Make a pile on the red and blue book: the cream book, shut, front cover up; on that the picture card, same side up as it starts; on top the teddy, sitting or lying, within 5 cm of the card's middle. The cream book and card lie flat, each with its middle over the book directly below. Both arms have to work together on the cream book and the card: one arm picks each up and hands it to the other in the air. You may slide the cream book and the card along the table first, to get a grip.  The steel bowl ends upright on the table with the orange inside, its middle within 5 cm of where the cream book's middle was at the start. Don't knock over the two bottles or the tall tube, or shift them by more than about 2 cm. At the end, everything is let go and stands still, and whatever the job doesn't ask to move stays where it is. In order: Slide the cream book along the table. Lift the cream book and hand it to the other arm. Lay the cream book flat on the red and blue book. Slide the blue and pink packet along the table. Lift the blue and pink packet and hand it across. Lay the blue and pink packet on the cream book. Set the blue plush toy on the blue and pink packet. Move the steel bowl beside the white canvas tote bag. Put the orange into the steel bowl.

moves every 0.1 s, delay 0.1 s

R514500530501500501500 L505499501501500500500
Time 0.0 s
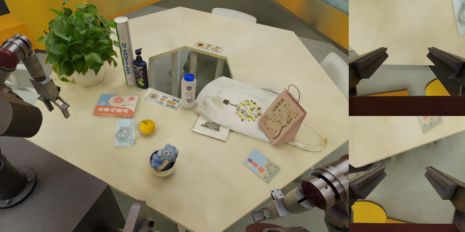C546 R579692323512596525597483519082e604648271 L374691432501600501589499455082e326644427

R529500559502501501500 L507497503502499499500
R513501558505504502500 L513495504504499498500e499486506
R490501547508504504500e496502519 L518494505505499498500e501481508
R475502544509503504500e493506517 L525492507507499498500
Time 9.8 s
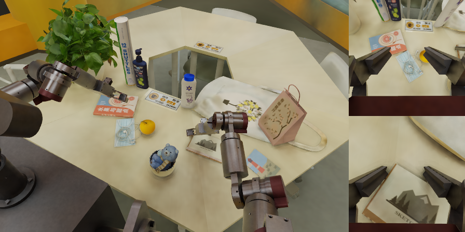C546 R532724431495586551599500511077e550657323 L441675443523582553592500460071e374629430

R510499463492501499500e503511490
R511500458496502500500
R513504454
R514502456500501499500
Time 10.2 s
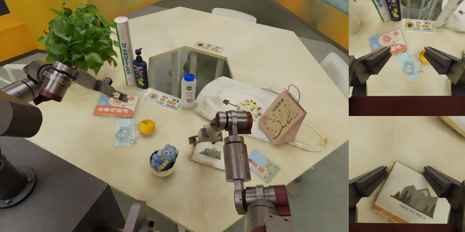C546 R535724416496591542599499510077e553662319 L441675443523582553592500460071e374629430

R514503455500502500500
R514504454
R514504454499502500500
R514503454499503499500
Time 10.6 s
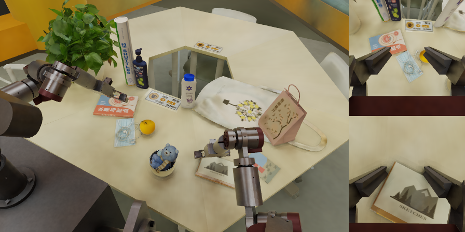C546 R540724397497591542600500508077e560671305 L441675443523582553592500460071e374629430

R514503454
R514503455499502500500
R514503454
R514503454500502500500
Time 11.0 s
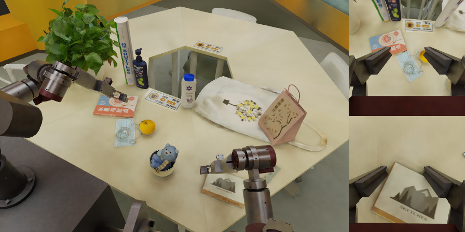C546 R545724378498591542600500505077e566676291 L441675443523582553592500460071e374629430

R513503457500503499500
R512503459
R509502470499501500500
R507502479
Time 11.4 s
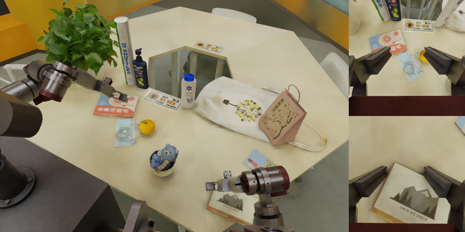C546 R549724362500591542600500502078e571678276 L441675443523582553592500460071e374629430

R504496489501498500500
R502491495502495500500
R503482491505493503500
R504475486508493507500
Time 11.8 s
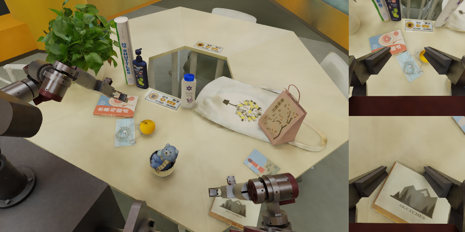C546 R550722357496590544600501507078e574677267 L441675443523582553592500460071e374629430

R509481474511501515493
R513487465512508522493
R514493457510510524489
R512494456510511524493
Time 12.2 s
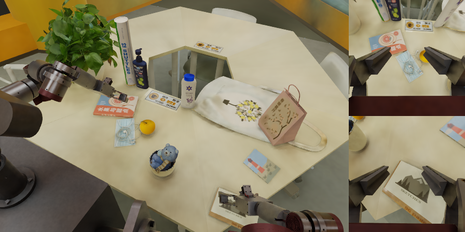C546 R553711348476576561597523508071e577669238 L441675443523582553592500460071e374629430

R510496462508511521492
R508498470505510519495
R504497480504506513500
R502497488503504508500
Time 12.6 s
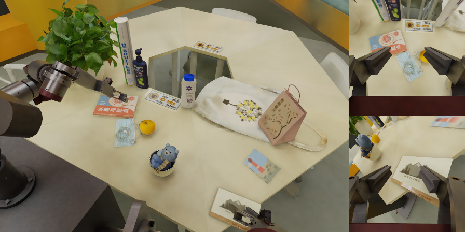C546 R557708335466560573588548502062e564660213 L441675443523582553592500460071e374629430

R501499494501502504500
R500500499
hold
hold
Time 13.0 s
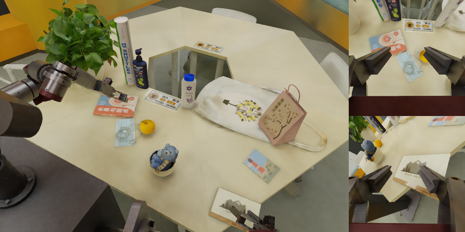C546 R558708333465556575585553501062e559659210 L441675443523582553592500460071e374629430

hold
R502500497501502503500
R503500494502504507500
R506501489503507514494
R508501485505510519494
R511501481506514526491
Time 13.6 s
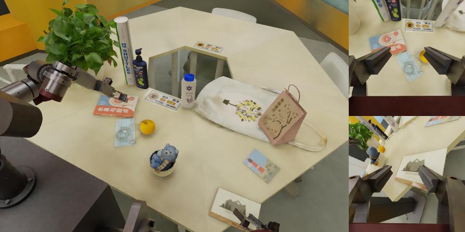C546 R560708330463548579576564497059e555660210 L441675443523582553592500460071e374629430

R514501477507517531494
R514502477508517530492
R513503478507516529495
R511512480508515529494
